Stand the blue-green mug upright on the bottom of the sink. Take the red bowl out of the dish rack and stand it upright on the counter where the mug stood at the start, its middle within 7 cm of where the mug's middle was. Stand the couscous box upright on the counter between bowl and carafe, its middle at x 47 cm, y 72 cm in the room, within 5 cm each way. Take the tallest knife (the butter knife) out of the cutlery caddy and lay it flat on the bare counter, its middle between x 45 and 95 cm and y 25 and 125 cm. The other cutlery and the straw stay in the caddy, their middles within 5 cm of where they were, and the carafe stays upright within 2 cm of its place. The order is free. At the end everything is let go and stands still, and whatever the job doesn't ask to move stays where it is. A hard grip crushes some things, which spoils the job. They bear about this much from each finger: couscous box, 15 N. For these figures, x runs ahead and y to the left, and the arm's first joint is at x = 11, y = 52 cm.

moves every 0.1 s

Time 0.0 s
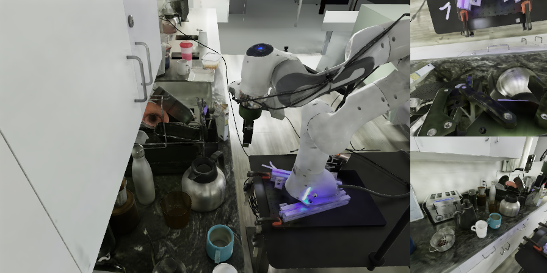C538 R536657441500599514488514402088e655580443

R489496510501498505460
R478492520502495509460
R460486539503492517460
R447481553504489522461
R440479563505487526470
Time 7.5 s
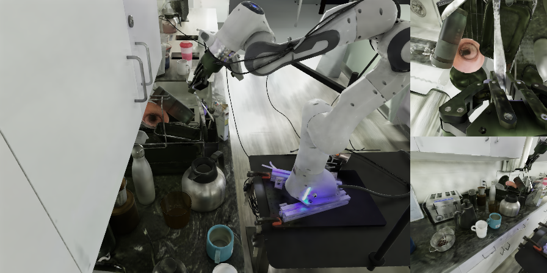C538 R486623471446583515504521402019e639570447

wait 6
R501501500
R501502500
R505501486505491499490
R508501473510483497490
R514500452519470494490
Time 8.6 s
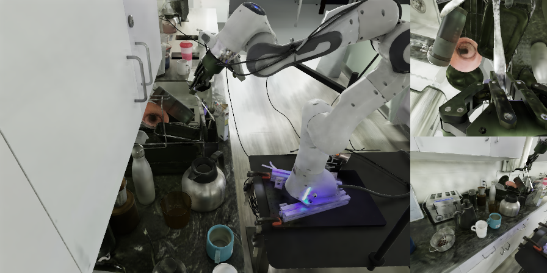C538 R487623467447583515513526404019e641570448

R519499436525460492490
R520499425529453491490
R520500422531449491490
R516503421531448491490
R512507420531448491490
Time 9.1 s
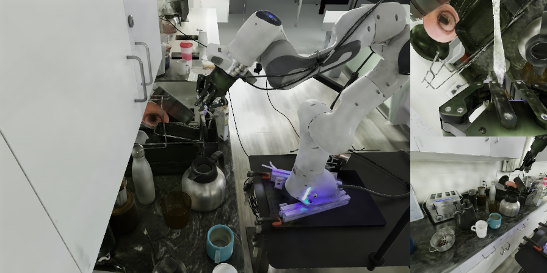C538 R494624439448584514564549441019e645573454

R505512418531448490490
R499516416531448490490
R491520415531448490490
R484521413531448490490
R478526413531449490490
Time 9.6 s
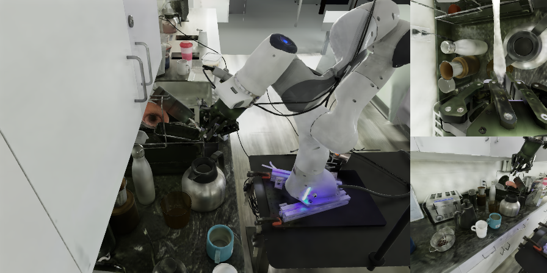C538 R498631408449585513586550512019e635569458

R474530413531449490490
R470541417530449490490
R466549419530448490490
R463559426527450491490
R461567431525452491490
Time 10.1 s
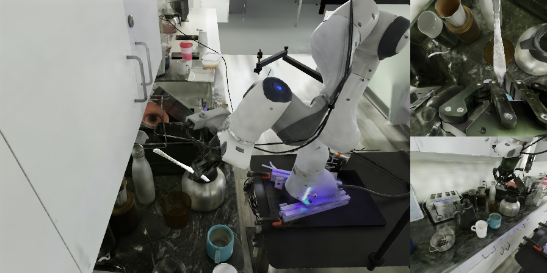C538 R493648382452586514563523575019e613562449

R462574441521459493490
R463577448518464494490
R466580459513473496490
R469581466509479497490
R471582474505486499490
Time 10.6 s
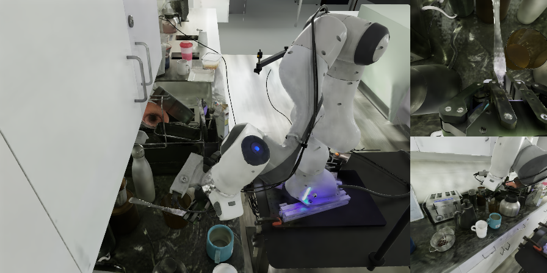C538 R485676370453587515532501595019e589563433

R472581480502490500490
R474576484500494501490
R477572486498496501490
R480563486497497501490
R483555486497498501490
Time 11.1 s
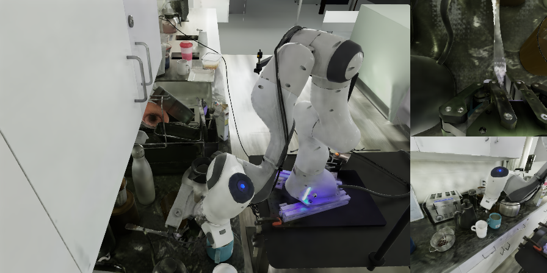C538 R480702369454587515526497596019e572571423

R486545486497498501490
R488538487497499501490
R490525488497499502490
R491516488497499502490
R492508489497498502490
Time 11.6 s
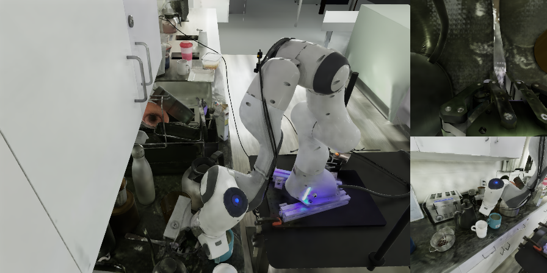C538 R478712368454587515526497596019e565576419

R494505490497498502490
R495504490497498502490
R496504491497498502490
R497505492
R498504494
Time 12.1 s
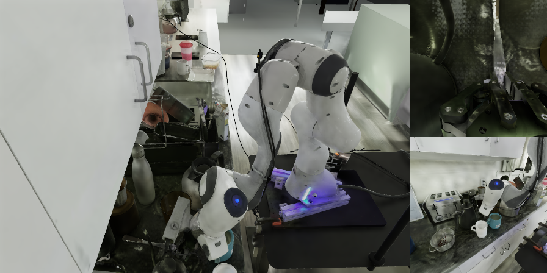C538 R477713366452587513525500597019e564576418

R499503496
R499501498
hold
hold
hold
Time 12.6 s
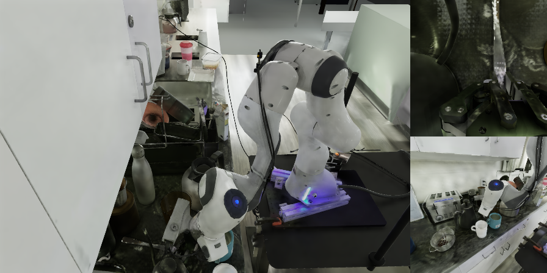C538 R476713365452587512524500597019e564577417

R501501501500500499517
R501500501500500499517
R501500501500500499517
R501500501500500499509
R504485501499502499500
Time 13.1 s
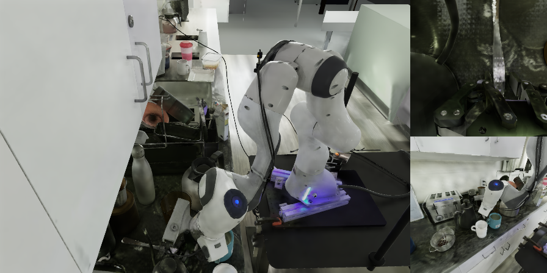C538 R476713365452587512525500597036e565576417

R508469501499504499500
R514445502497506499500
R521424505497508500500
R532412519495513500500
R542409532494517499500
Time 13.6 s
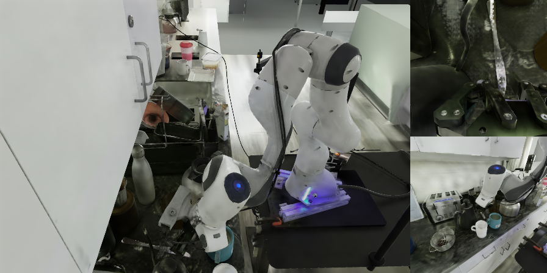C538 R478695362453588509536509593036e574570424

R553416549491523498500
R561424562489528497500
R566432571487532497500
R569437574486535497500
R568443579484539498500
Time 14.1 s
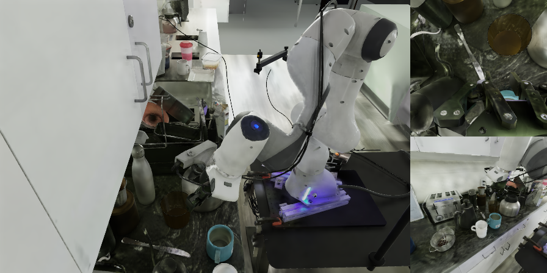C538 R492668379459591510567523571036e602562442

R566448582483542498500
R560457589483547498500
R555465593483551498500
R548476596483555497500
R543484597483557497500
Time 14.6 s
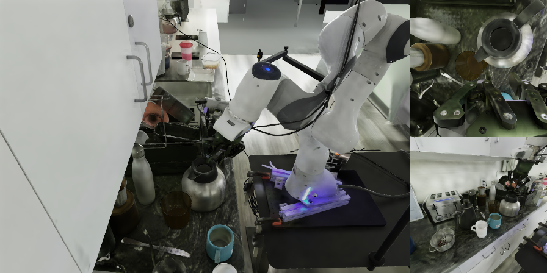C538 R506652411467593513594532513036e631567458

R539490596484558496500
R537492595484559496500
R535493592484559496500
R534493590483559496500
R534493588483559496500
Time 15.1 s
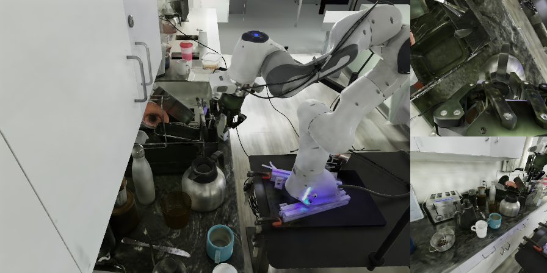C538 R514647448478597513576525440036e646574454

R533492586483559495500
R530491584483559495500
R527491583483559494500
R520496583484560493500
R513501583484562492500
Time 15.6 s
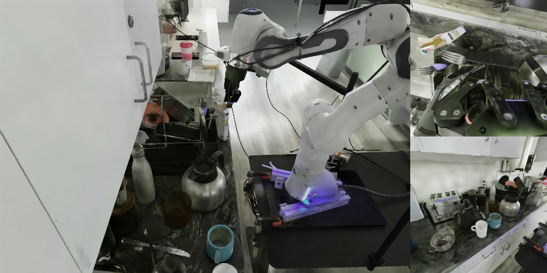C538 R522644483486599506511508401036e645573445

R503509583486563490500
R496516583487563488500
R488521578489560487500
R482524574491557487500
R481521557493545489500
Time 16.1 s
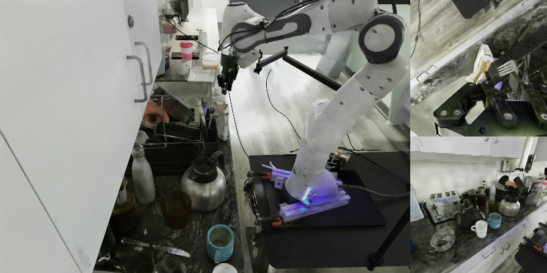C538 R521649514497600500439499421036e623564446

R483517543494534491500
R487510523495521494500
R492503509496511497500
R497498499497505498500
R500496494497503499500
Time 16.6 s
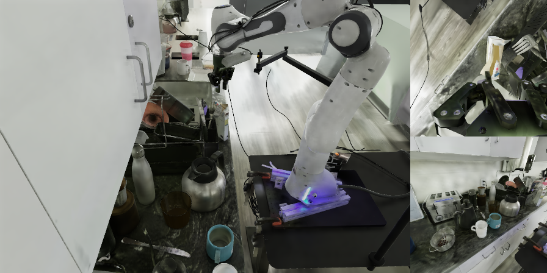C538 R517653524503600499422501437036e607562451

R502496492497502499500
R503497491496501499500
R503498491497500499500
R503498493
R502498495
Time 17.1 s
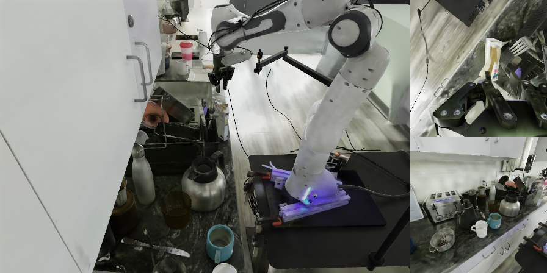C538 R517652523503600496421500438036e607562451

R502498496
R501499497
hold
hold
hold
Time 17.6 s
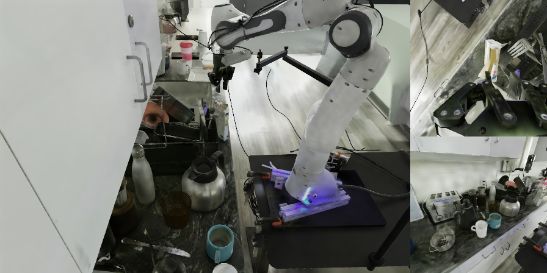C538 R517652522503600496422500438036e607562451

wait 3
R501513499498500499500
R501525498497501498500
R501540498497501498500
R500551500497501497500
R498553502
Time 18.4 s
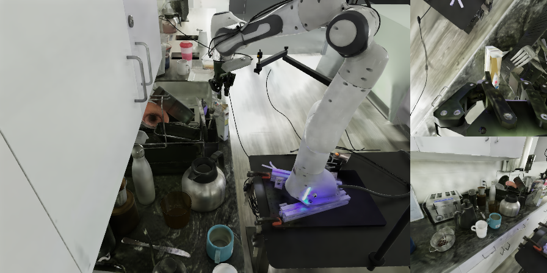C538 R519661519507599492421500439036e605562452

R497551504
R497545505
R497540505
R497534506
R497530506
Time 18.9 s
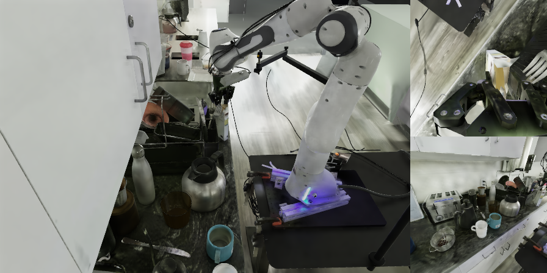C538 R519675518508599491420501440036e600562454

R497521506
R497514507
R496509507
R496506507
R496506507
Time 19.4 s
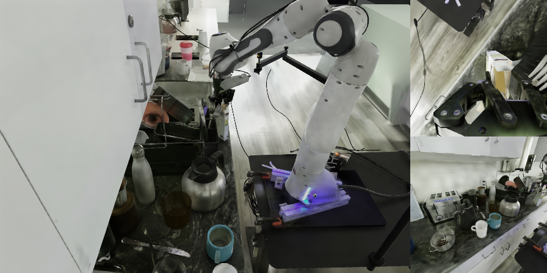C538 R520678518508599491420501440036e598562454

R496506507
R497505506
R497504503
R497502501
R497501499
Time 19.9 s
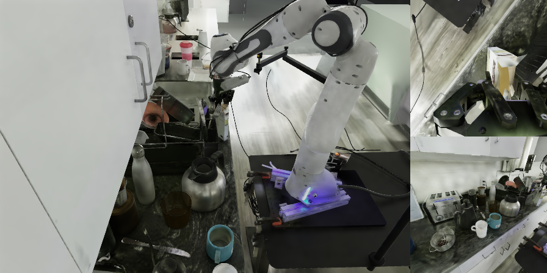C538 R519680520507599492421500439036e598562455

R498500499
hold
hold
hold
hold
R500499500499501500492
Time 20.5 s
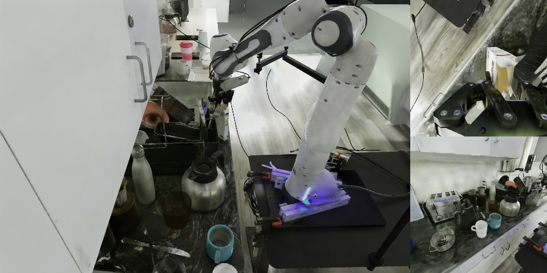C538 R519680520506599492421500439035e597562455

R500499500499501500492
R500499500500500500494
hold
hold
hold
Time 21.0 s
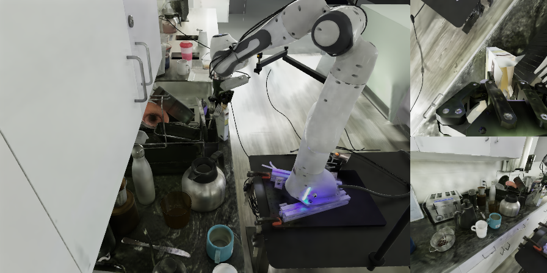C538 R518680520506599492421500439028e598562455

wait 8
R507487507
R513476513
R516457515
R519441515
R517443510
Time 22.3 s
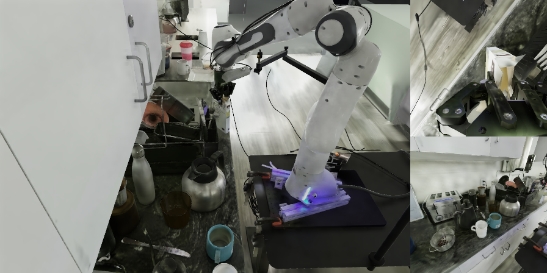C538 R520669525506600493421500439028e601562454

R514451506
R511471502
R509487500
R507497499
R507501499
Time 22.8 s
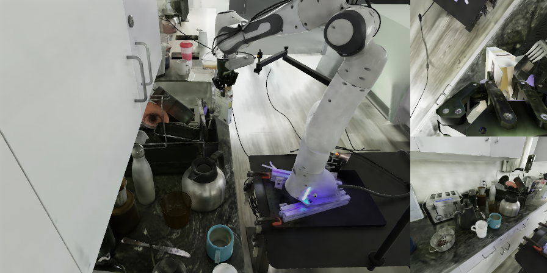C538 R522659525505600492421500439028e606562452

R505500500
R503500501
hold
hold
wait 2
R499485504
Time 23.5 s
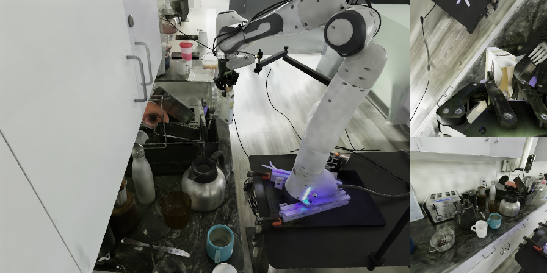C538 R524659526506599492421500439028e606562452

R500470507
R500446513
R501427518
R501415520
R501410520
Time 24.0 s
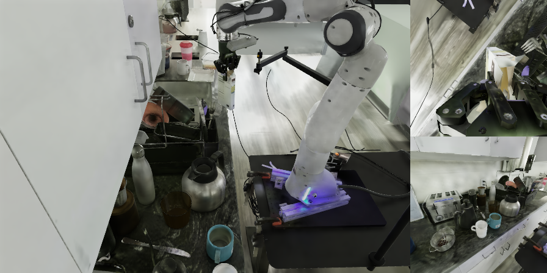C538 R524638530507599492421501439028e606562452

R501420495500493501500
R501433472499487500500
R499461443499481500500
R498481423500477500500
R500497411501475501500
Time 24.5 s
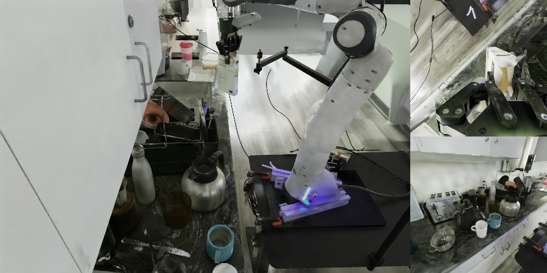C538 R524617517509599492433500426028e611562449

R504506406501474501500
R507511405501474502500
R508513405501474502500
R507515406501475502500
R504517406500475502500
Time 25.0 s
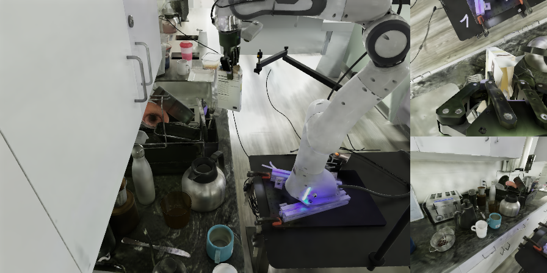C538 R524618483512599497461502408028e626564443

R502518405499476503500
R500518405498476503500
R499518406498477503500
R497517407497477503500
R495518408497478503500
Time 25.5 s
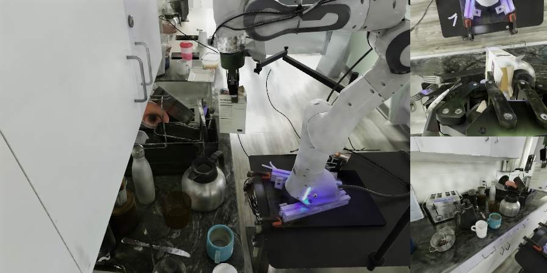C538 R525622449514599501490503400028e633567442

R492520409497479503500
R487524410497482504500
R484527410497484504500
R479534413497489503500
R477540415497492502500
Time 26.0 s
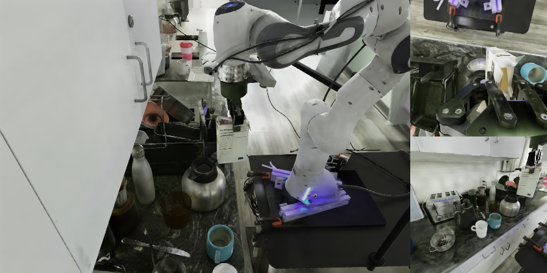C538 R522629417511599504516502401028e631566442

R477555427497496501500
R478567439497498501500
R482578460
R486584475497503501500
R490582486497504501500
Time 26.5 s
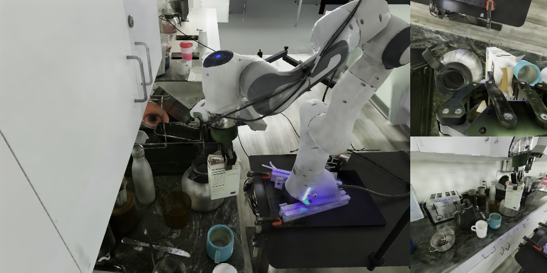C538 R516653400512599505522502403028e618563440

R493578491497504502500
R496566492498505502500
R498557493498505502500
R499544493498504502500
R499536494498504503500
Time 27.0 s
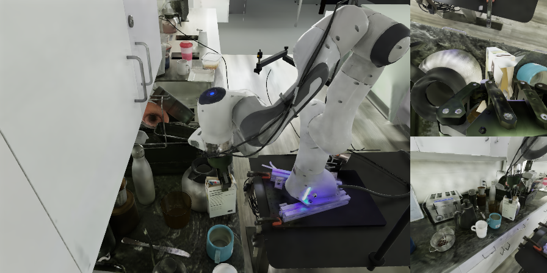C538 R515675399513599504522501403028e609562439

R499524494498504503500
R499514495498504503500
R500508495499504503500
R499505495499504504500
R499504495499504504500
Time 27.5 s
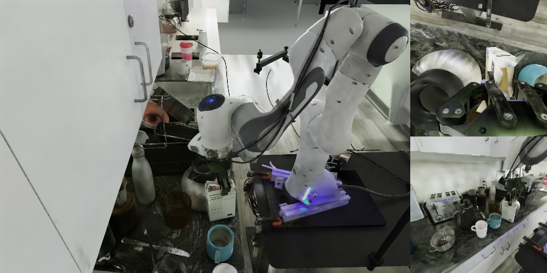C538 R515679399513599503522501402028e607562438

R500504495499504504500
R501504496499504503500
R502502498499503502500
R502502499
R502502500
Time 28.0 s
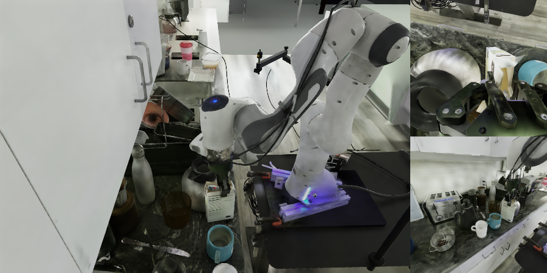C538 R514679398510599502519500402028e608562438

R502502500
hold
hold
hold
R500501500500500499512
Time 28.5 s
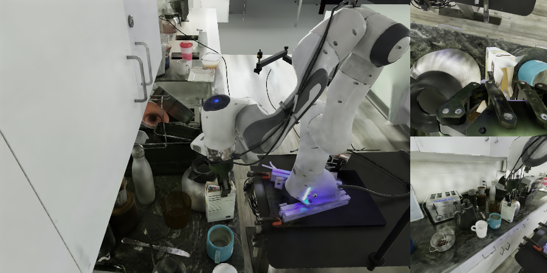C538 R515679398510600502518500402029e609562438

R500501500500500499512
R500500499500500499510
R498498499
R496482498
R494466498
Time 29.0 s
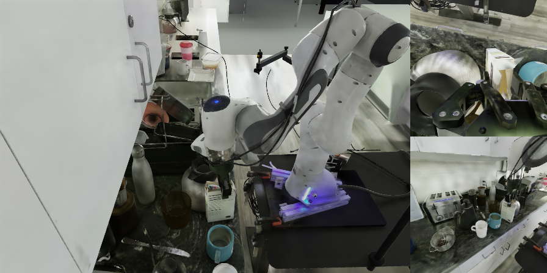C538 R515679398510599502518500402040e609562438

R494446494499495500500
R496429492499490500500
R502437481498472500500
R509452471497456501500
R514474463497445501500
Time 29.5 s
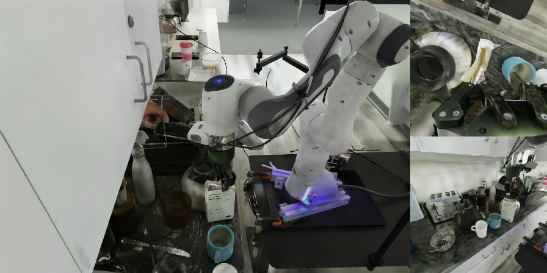C538 R513662390506600501543499410040e613562440

R517490460497440501500
R516504460498438501500
R512512460497437502500
R508527461497440502500
R506540463498443503500
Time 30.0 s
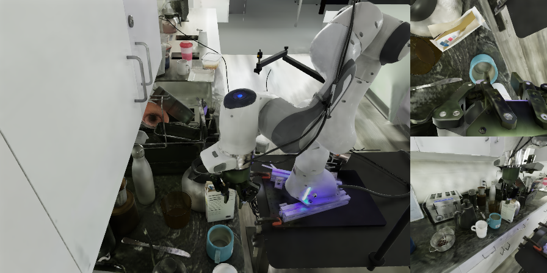C538 R521665373502600500593498464040e612562440

R503541472499454502500
R501536480500464502500
R497522491501477502500
R494509498501486502500
R493501502502491503500
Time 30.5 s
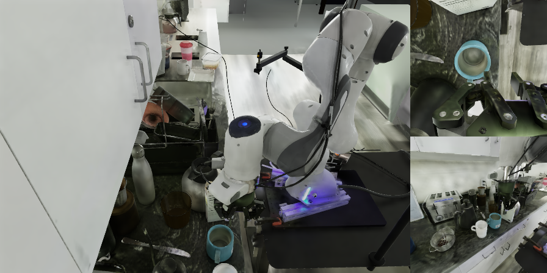C538 R523676365502600499600498496040e605562438

R493497504502494503500
R494496504502495503500
R494497503501496502500
R495497503501497502500
R496497502
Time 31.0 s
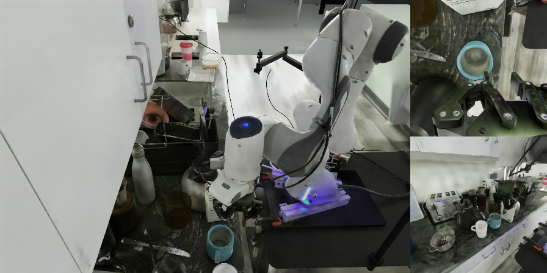C538 R522676366500600500600500501040e605562438

R497497502
R498497501
R499497501
R499498501
hold
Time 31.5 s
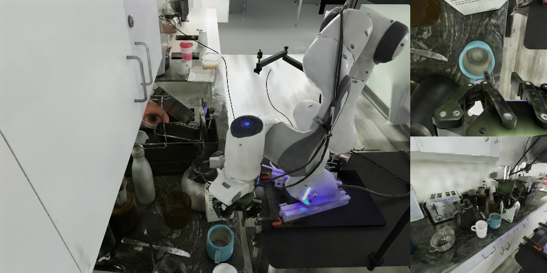C538 R521676366499600500600501501040e604562438

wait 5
R501514500
R501527501
R500544501
R499557500
R499560499
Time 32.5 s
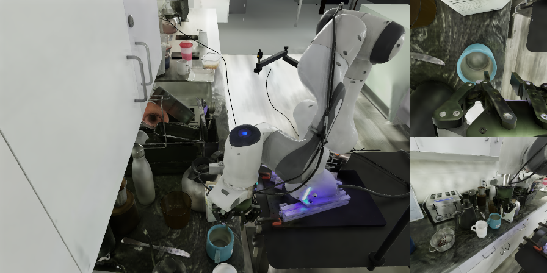C538 R521685367500600501600500502040e601562436

R500557498
R500548497
R500539496
R500526496
R501516496
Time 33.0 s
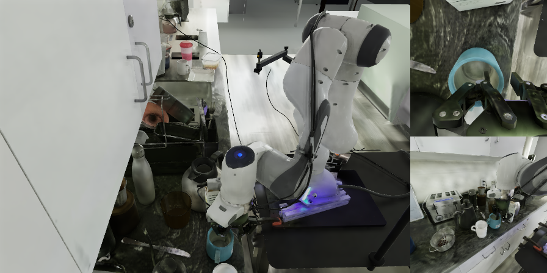C538 R521699367501600501600499503040e591563432

R501509497
R501506497
R501505498
R501504500
R501503501
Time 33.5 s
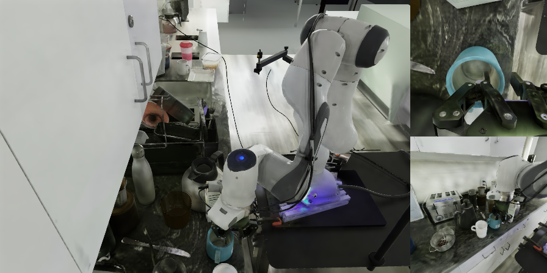C538 R521700366500600500600500501040e590564431

hold
hold
hold
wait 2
R500499500500499500460
R500499500500499500460
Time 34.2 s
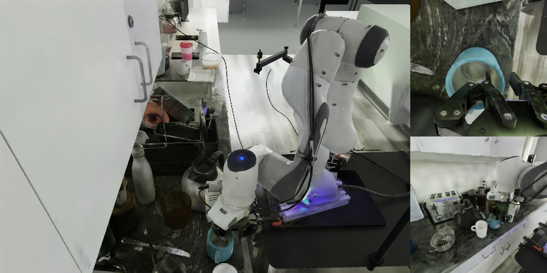C538 R521701366500600500600500501032e589564431

R500499500500499500463
R500499500500500500473
R500499500500500500483
R500498500500500500492
R500498500500500500492
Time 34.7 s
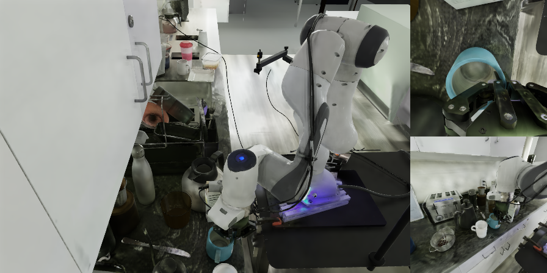C538 R521701366500600500600500501008e590563431

R500498500500500500492
R500483500
R500468500
R500441500
R501417500
R502405500
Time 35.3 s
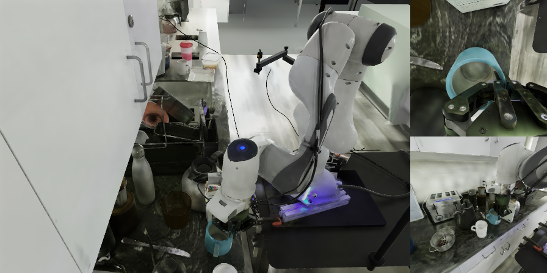C538 R520688366499600501600501500008e596562434

R504403501
R506421502
R506441502498498497492
R506465501498498496492
R505482500498498496492
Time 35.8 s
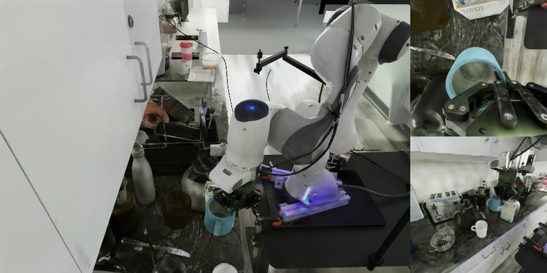C538 R520665367496600502600504500008e610562440

R505491499498499496492
R505494498498499496492
R505494498498499496492
R505494498498499496492
R503494498499499496492
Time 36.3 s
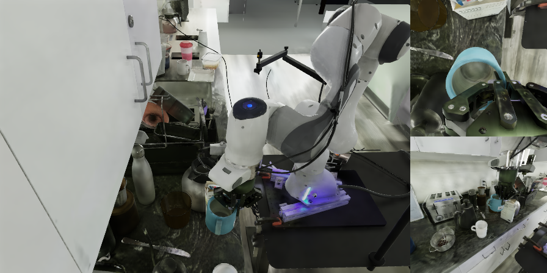C538 R521664367498600501600502500008e610562440

R502494497
R501496497
R501499497
R501501498
R500502499
